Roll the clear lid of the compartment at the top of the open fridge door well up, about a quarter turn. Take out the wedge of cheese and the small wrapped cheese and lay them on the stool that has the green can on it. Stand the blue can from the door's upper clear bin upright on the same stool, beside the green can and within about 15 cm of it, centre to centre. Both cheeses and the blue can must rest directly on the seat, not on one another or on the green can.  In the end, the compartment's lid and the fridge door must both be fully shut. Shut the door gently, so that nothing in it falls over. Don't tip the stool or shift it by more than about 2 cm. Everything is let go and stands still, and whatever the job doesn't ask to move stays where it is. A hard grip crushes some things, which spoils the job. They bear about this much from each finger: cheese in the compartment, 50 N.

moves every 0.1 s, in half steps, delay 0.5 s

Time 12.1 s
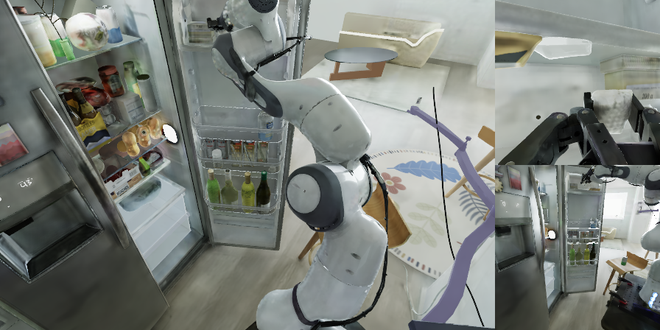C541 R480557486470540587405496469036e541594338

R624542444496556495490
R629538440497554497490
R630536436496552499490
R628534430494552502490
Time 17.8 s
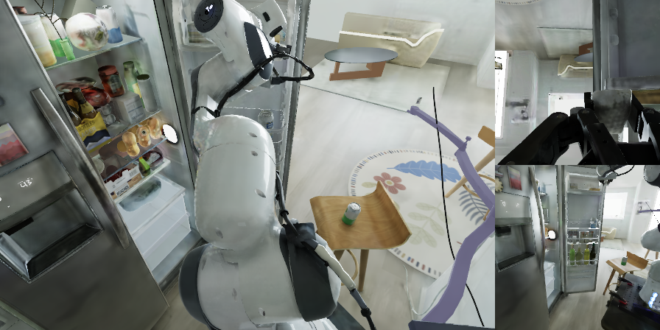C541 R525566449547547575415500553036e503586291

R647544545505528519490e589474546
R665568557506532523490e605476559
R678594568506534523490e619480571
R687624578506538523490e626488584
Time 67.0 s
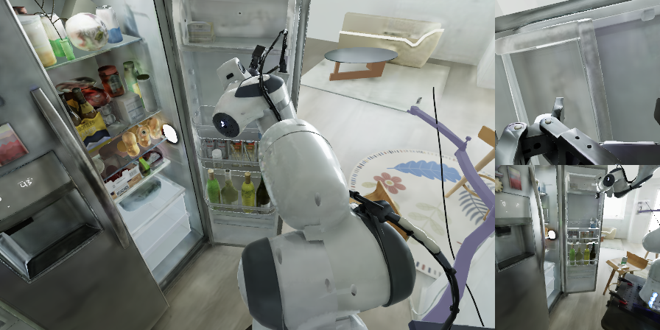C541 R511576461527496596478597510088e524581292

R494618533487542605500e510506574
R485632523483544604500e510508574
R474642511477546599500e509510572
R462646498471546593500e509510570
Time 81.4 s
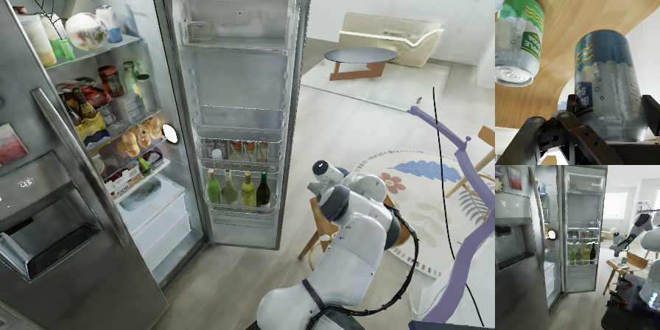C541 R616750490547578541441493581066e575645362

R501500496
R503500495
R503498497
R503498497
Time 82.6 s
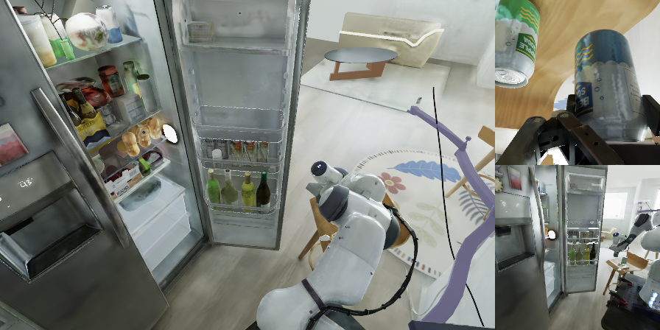C541 R614751490546578542440493580066e575646363

R499590504
R499592513
R501584518
R504570524
R505558526
R507544525
R507534525
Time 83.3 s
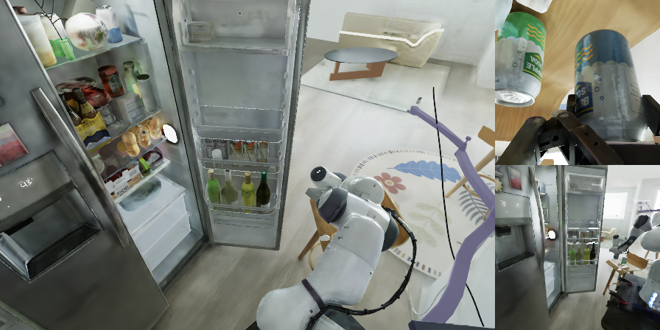C541 R614759487546579541440494580066e575649363

R506524523503502497517
R506516521503500497517
R505512519503500497517
R504512514501500498510
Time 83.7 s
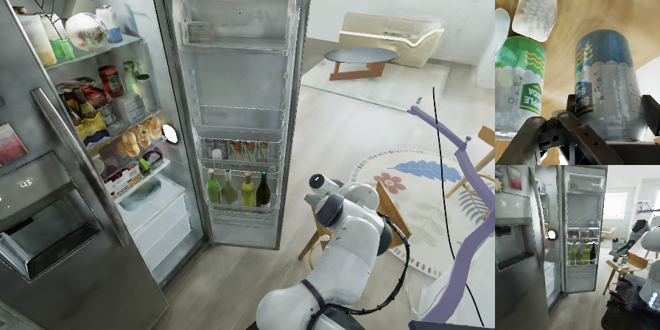C541 R613768487546579540440494580066e575656365

R502520508
R501524504
R501524504
R501518504
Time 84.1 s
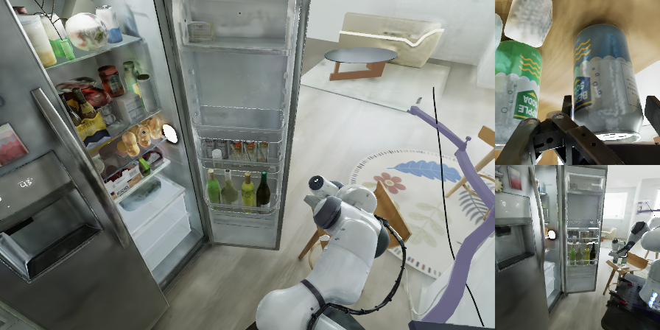C541 R614770489546579541440493580078e574660365

R501510504
hold
R502496501
R496474495
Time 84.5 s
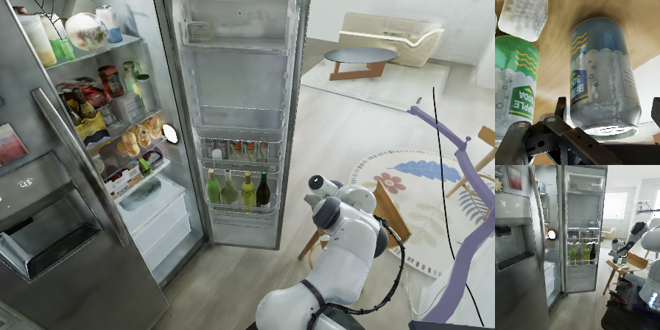C541 R614771490546578542440493580083e574661366

R491454488
R482428480
R473408470
R466390458
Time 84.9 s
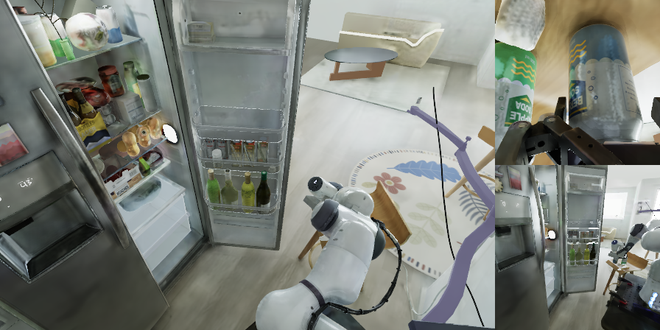C541 R614773490547578542440493580083e573664366

R460380445
R458374430495504504500
R456370421495506504500
R464406423493506504500
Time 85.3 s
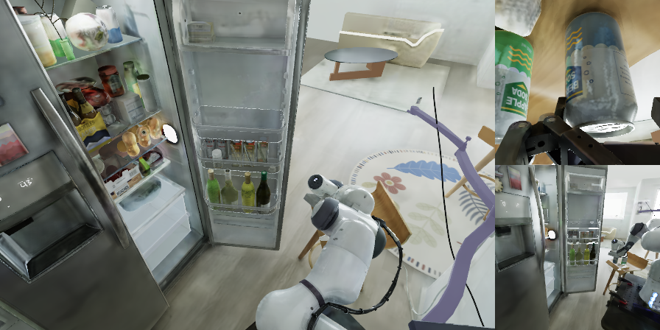C541 R614768492547577543439493579083e573661366

R472444429493506504500
R481480437491506505500
R483500445491506506500
R487504454493506506500
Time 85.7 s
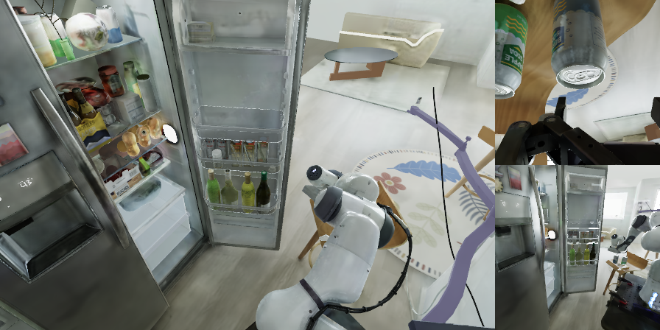C541 R610752492547576545438491578083e573646364

R487502460495508505500
R487500466495506504500
R486504471495504504500
R484508479
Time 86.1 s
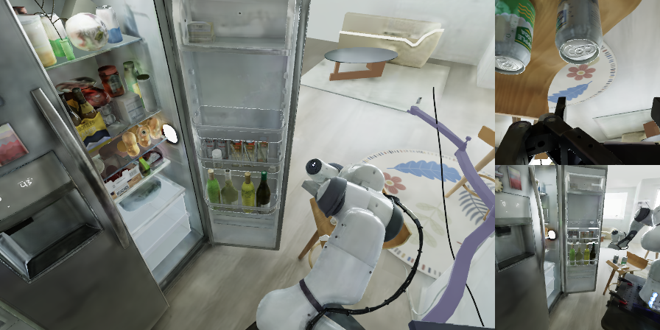C541 R607742488547576545438492578083e572634361

R488512487
R495510495
R500508500
R503504503
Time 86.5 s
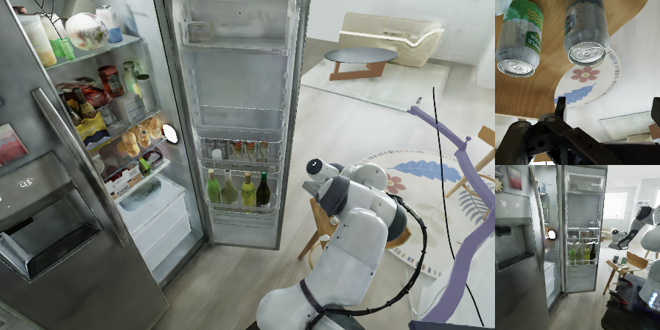C541 R608741485547577543440492580083e573632359

R504502505
R502502508
R502502508
R502502508
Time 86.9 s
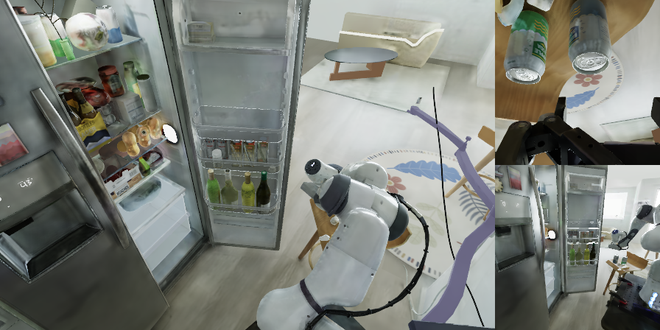C541 R605742482547578541441493580083e573630359

R502502508
R502502508
R502502508
R500502506
R500504506
R499504504
R497504505
R497502503
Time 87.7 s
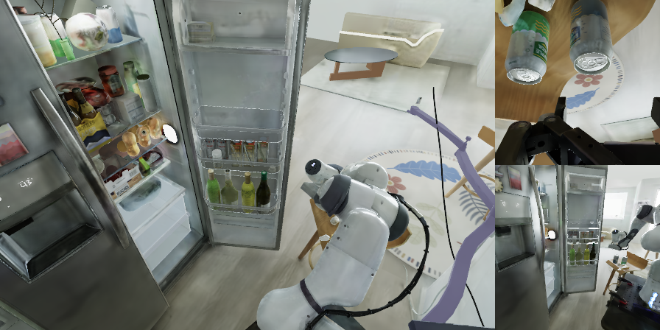C541 R606742482547578541441493580083e573630359

R497500503
hold
hold
hold
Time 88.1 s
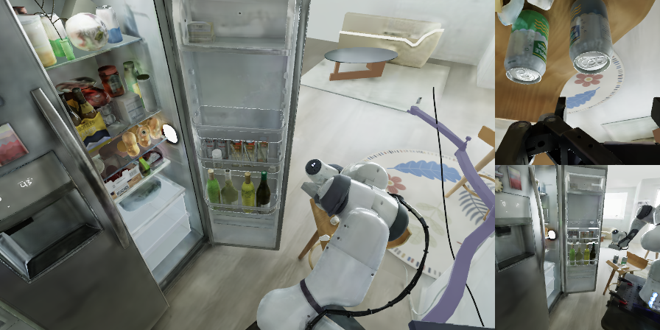C541 R606742482547578541441493580083e573631359

hold
hold
R487472489498496501492
R471446479498494501492
R450408462496492501484
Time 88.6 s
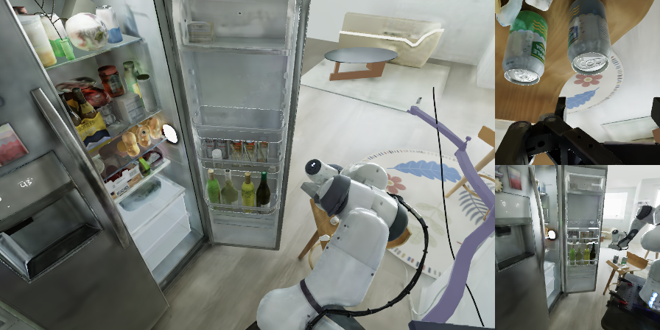C541 R606742483547578541441493580083e573631359

R434378441494490502489
R427360422492490500481
R449392425491492498489
R450396414491494498492
R448396406489494499489
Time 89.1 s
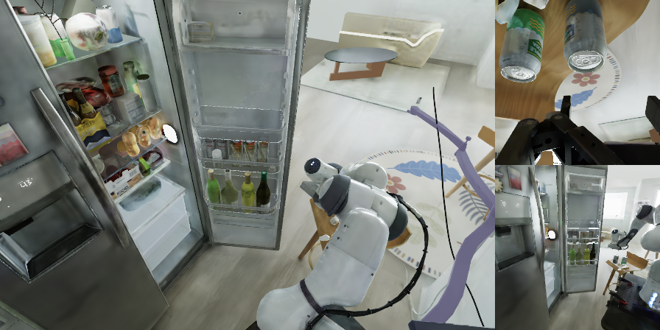C541 R604740484546578542439493579073e572629358

R438386403487492499489
R432370400487490497481
R431364399488490495489
R432364394488492495481
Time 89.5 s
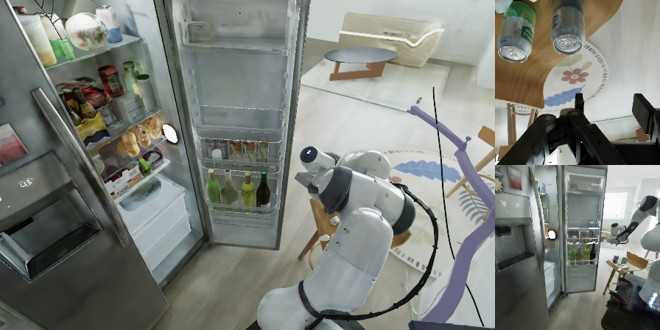C541 R594722481543578545435492575052e568616352

R436368393488492493489
R433372400486490493483
R431376407486490493491
R425382421488488493488
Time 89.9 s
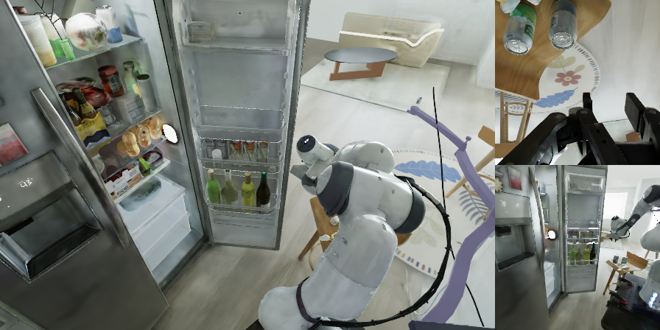C541 R584705475539580545431493572034e563603342

R420386435488486493494
R415394455488484493492
R413400470488482493500
R409406492488480495500
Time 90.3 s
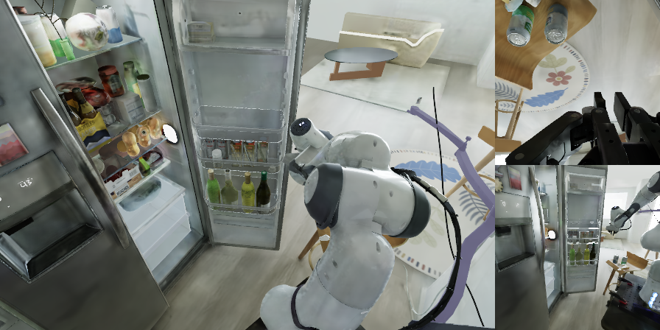C541 R573686469535582546426494567016e554592330

R404410512489478497500
R397412526489476499500
R396416537488476501500
R406434542488478503500
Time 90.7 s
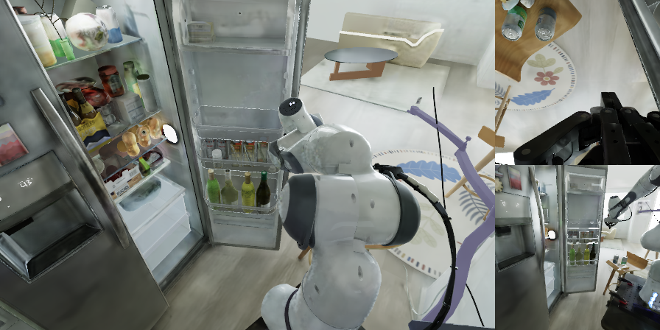C541 R557665464530583547420496559001e540584319

R418452549488482503500
R432466554491484505500
R460484542492490502500
R469500554494494500500
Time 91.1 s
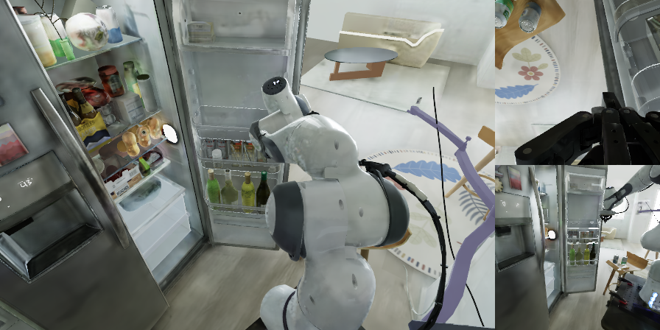C541 R540649466526584548413499549000e535583317

R470510566493496498500
R468514573496498499500
R466528582
R474540588
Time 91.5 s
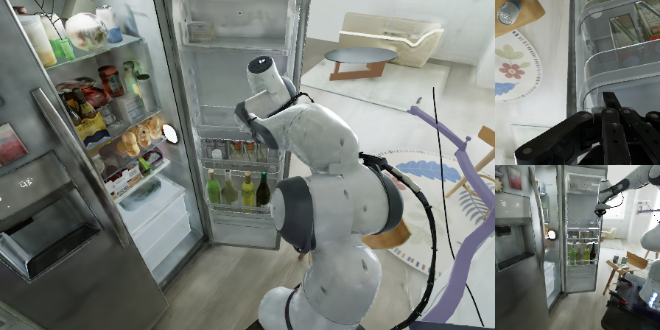C541 R526639472520585548408499540000e538586323

R482540578498506499500
R489552557498506499500
R495556536498508499500
R502552522499508496500
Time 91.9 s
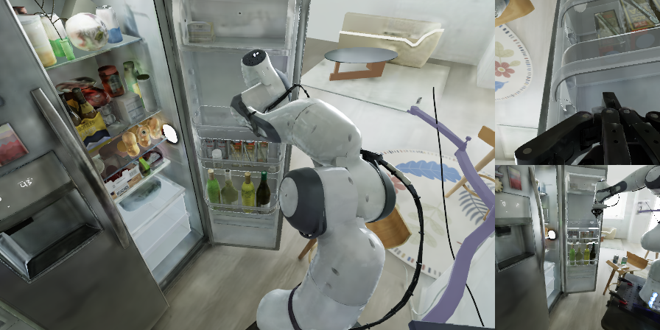C541 R520639480517586548406499535000e542591333

R506534513501508496500
R506526509503506495500
R506520507503506495500
R507520504505506495500
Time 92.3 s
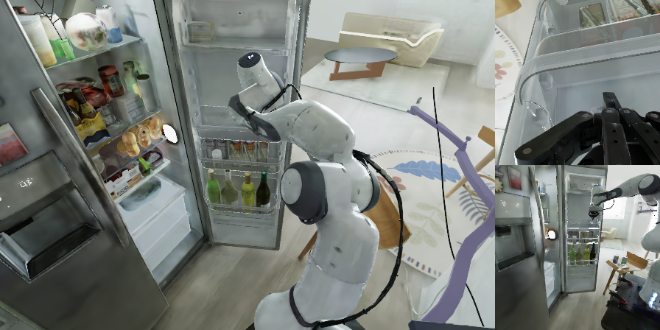C541 R516645489515587547406498534000e543598344

R507522502505506495500
R507524502505506495500
R506524500505506495500
R506524500505506495500
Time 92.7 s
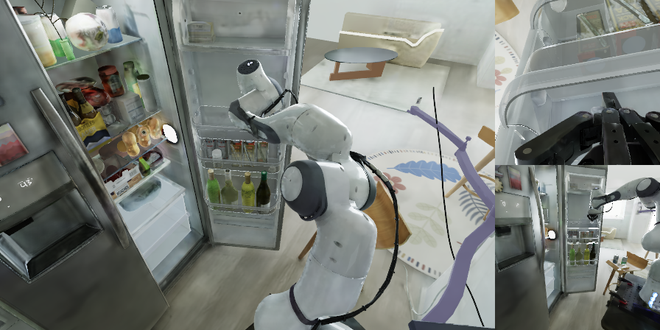C541 R515653491515588545406498534000e544601348

R508522500505506495500
R508516500504504493500
R510510499504504493500
R508504500505504495500
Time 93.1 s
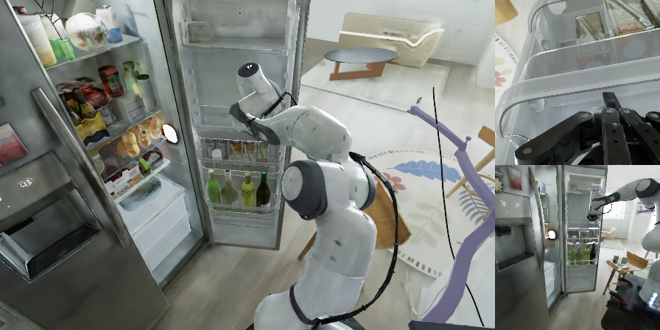C541 R514655491515588545406498535000e544601348

R508502500505506495500
R510502499505506495500
R510502499505506495500
R508502498503504495500
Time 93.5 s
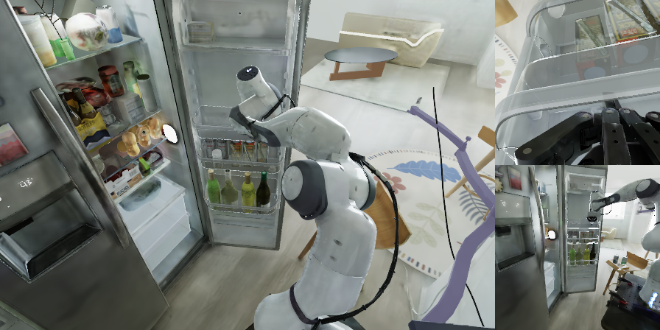C541 R514658491515588545406498535000e544602349

R505500496
R505498495
R503496495
R503496495
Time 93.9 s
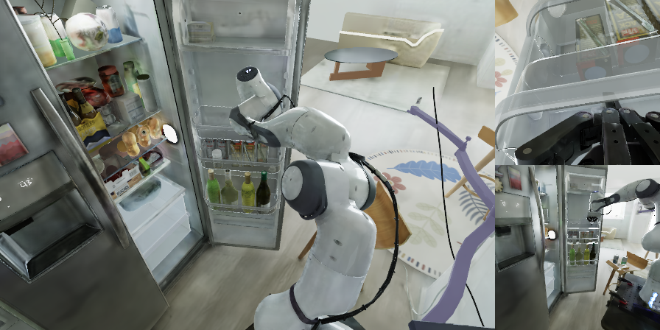C541 R514658492516588545407499535000e544602349

R503496497
hold
hold
hold
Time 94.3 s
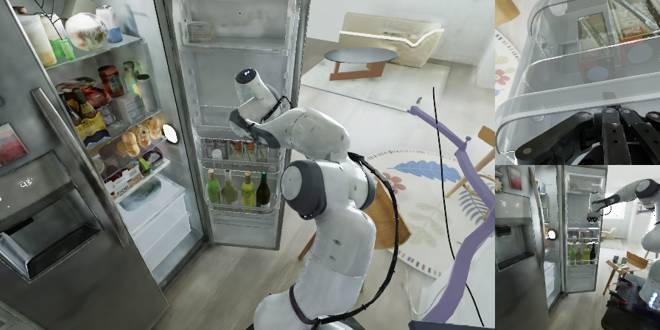C541 R515659492518587546407500537000e544602349

hold
hold
hold
R496502493
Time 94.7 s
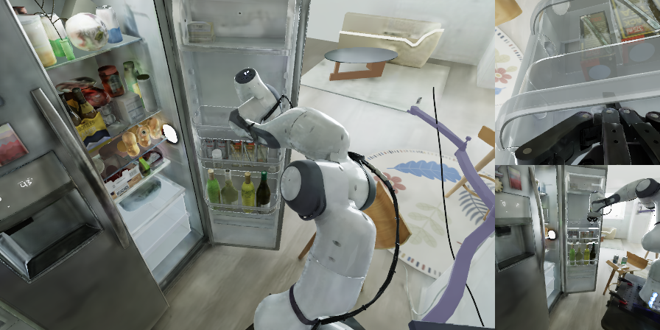C541 R515658491518587546407500537000e544601348

R496502486
R495500481
R495498474
R496498470
R495498466
R491500461
R486500456
R477504444
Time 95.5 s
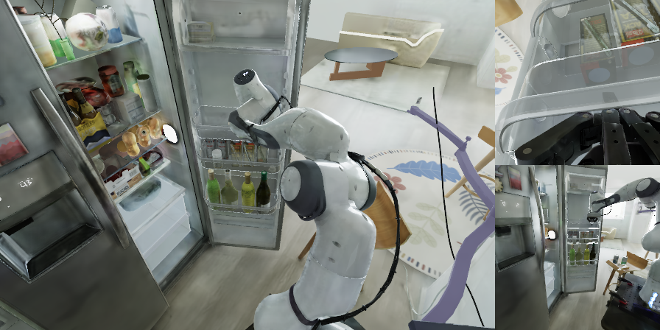C541 R515659491519587546407501537000e543601348

R470506436
R461512424495500505500
R453516411493502504500
R443518397493502504500
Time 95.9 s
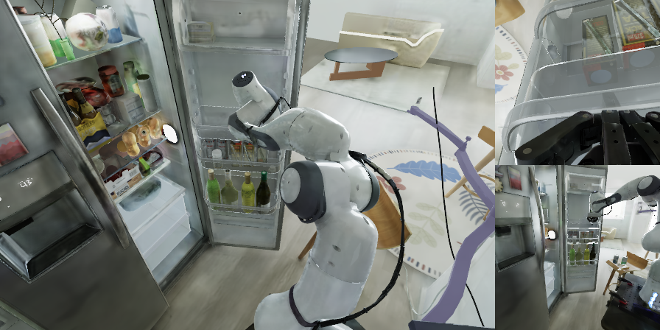C541 R515658488520586547407501537000e543598344

R434518387490502503500
R441520398490502503500
R437522397490502503500
R435522397492502502500
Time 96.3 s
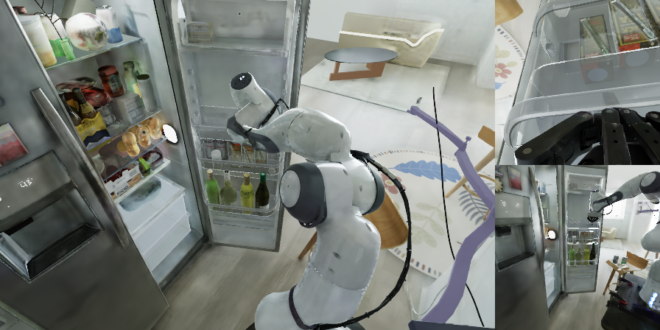C541 R512656484519585550407500536000e542594339

R451520418495500504500
R452516422495500504500
R453510426494502502500
R473476447494502502500
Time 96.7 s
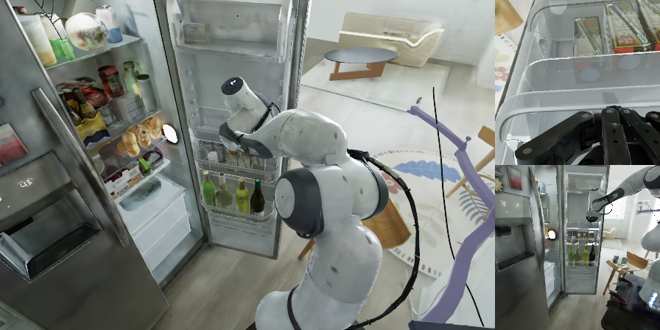C541 R505656473519585549407500536000e539589331

R493444467
R515432457498500501500
R527432441498496499500
R531440425499494496500
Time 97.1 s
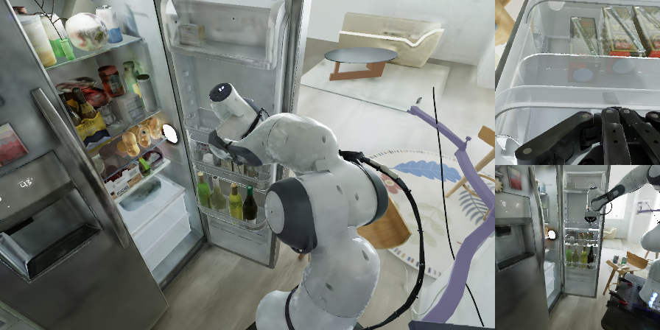C541 R498656464519585549407500536000e534586324

R539456415505492495500
R548468410509490494500
R555478406509488494500
R541486423507488494500
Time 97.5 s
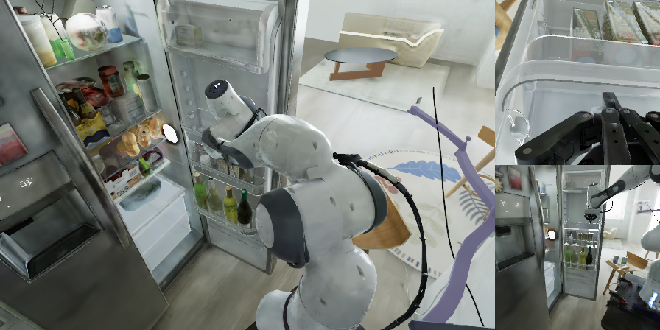C541 R497650459518586548407498538000e529583316

R546496434507482494500
R553506442507476496500
R564514445506472498500
R552516455504476499500
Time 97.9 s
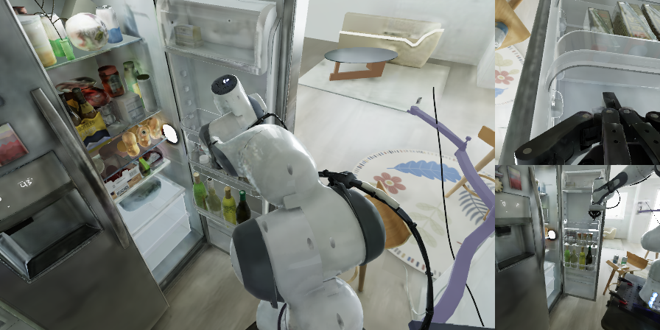C541 R503643449517585550406498535000e520582300

R555518466506472498500
R556518477508466498500
R563520481508462498500
R567522503510458499500
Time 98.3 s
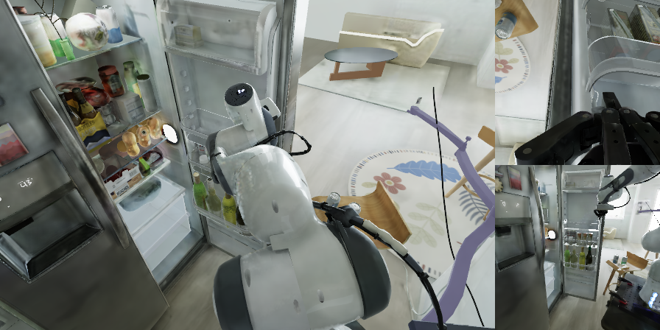C541 R512641440516582555404500529000e516583286

R565522524510456499500
R549522534510458499500
R544524554510458499500
R540524570510458499500
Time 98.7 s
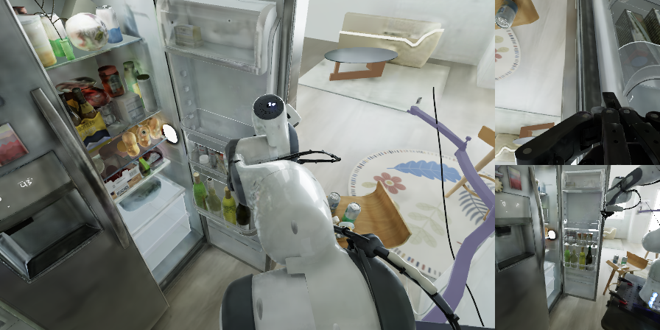C541 R524642435511579560402499518000e520583278

R535522575510458499500
R537518590512458499500
R535514600512458499500
R534510603514460498500
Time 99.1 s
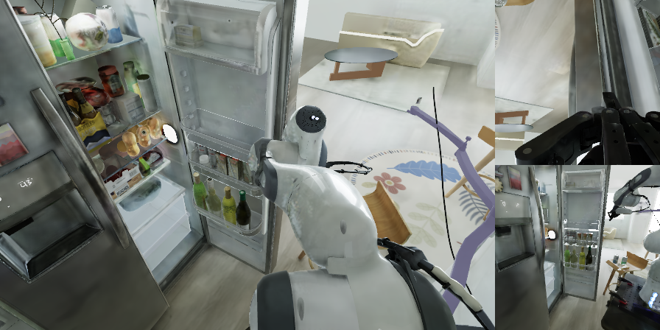C541 R537643435499575566400498501000e529582278

R532510609514460498500
R525510614514458498500
R523506616514458498500
R523504622515458500500
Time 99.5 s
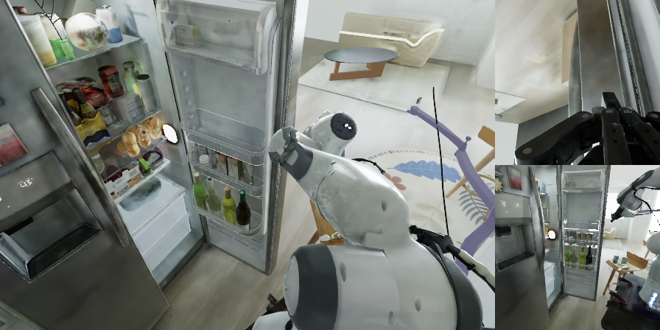C541 R546646442486571569402497483000e540581285

R522506627516458500500
R522508629516458500500
R519512632516458500500
R518518634516458500500
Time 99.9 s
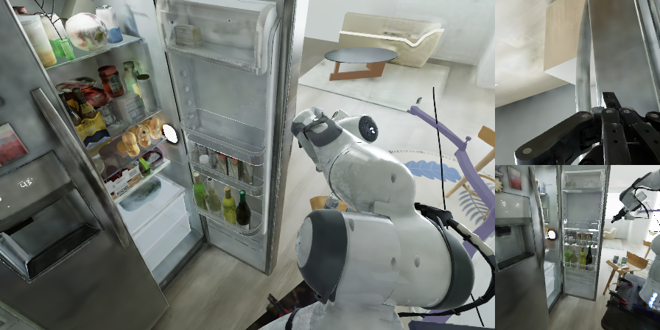C541 R554649452472565570406496467000e544581298

R516522636516458500500
R508522612512468499500
R495526613510468499514
R482526617511466501510
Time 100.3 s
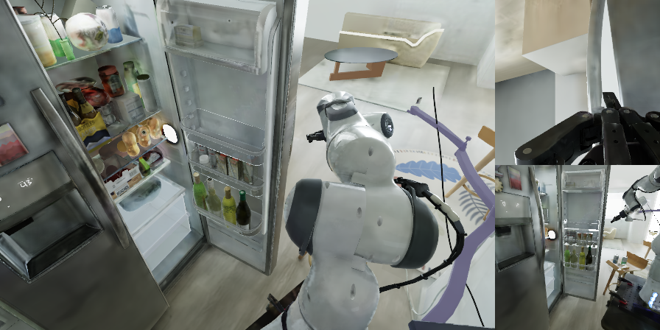C541 R559649463460560569412495453000e542583312

R476524625512462505506
R479526607509468504500
R466530596509472504500
R452526583507474504500
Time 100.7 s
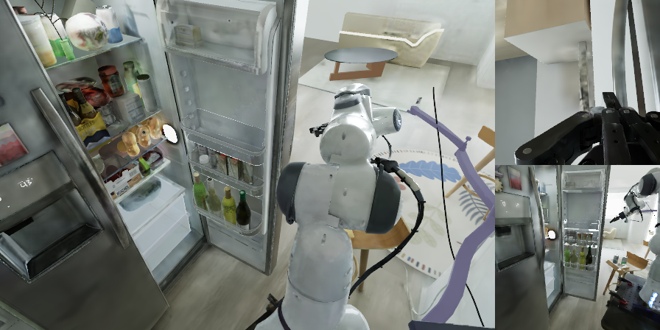C541 R565651477448554565421498439002e541591333

R441518574508474506500
R446512562508478506500
R452510550506482507500
R457508541506484507500
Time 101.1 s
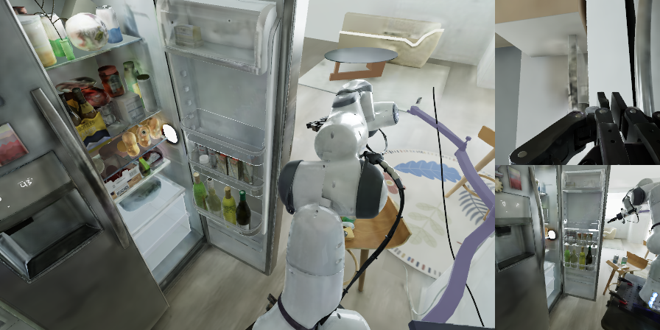C541 R564653489439552560429498430010e543601347

R457506532504486507500
R458504528504488507500
R459504526502488508500
R461504525502488508500
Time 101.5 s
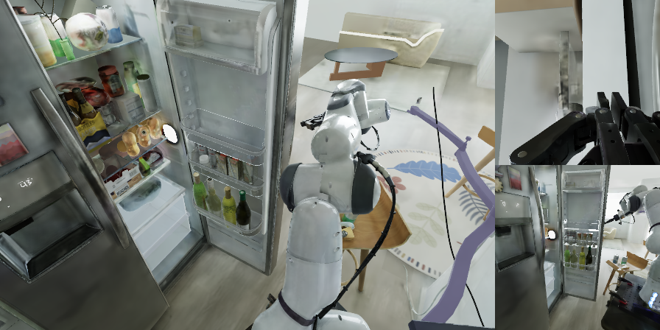C541 R559655497435551557434500425010e545608355

R463506525502488508500
R465508522502490508500
R470508519502490508500
R473508516502492508500
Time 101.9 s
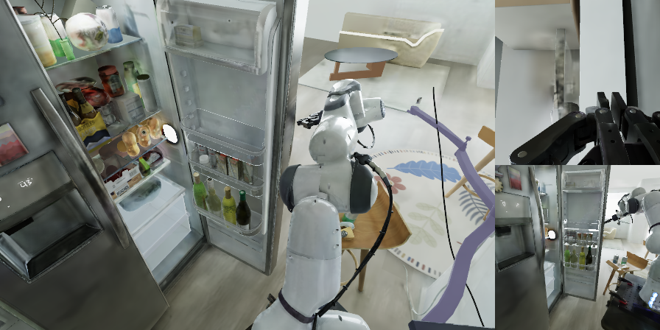C541 R556656500433550555437501423010e545611357

R477506515502492508500
R479504514502492508500
R479504514502492508500
R479504514502492508500
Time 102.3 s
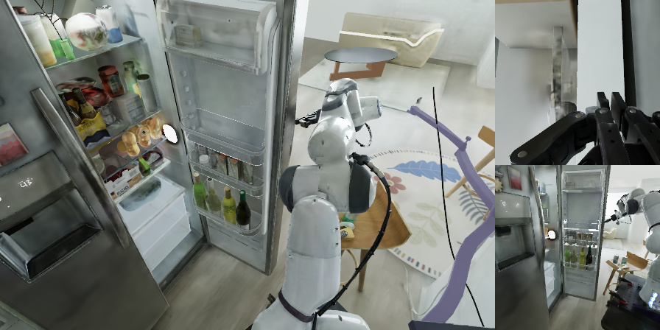C541 R553656502432550554438501422010e545612358

R483506513502494506500
R488502509501496504500
R493498506
R497494503
